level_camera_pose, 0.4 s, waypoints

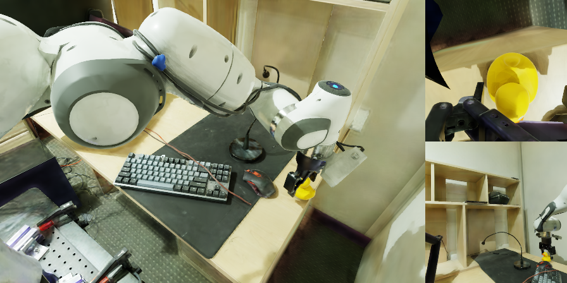R 275 598 476, 5 100 2, -81 6 -58, 88. Camera 630, 1 66 75, 100 -1 0
R569649369505600502419506442088

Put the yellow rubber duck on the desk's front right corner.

R572654370508600503420508441088
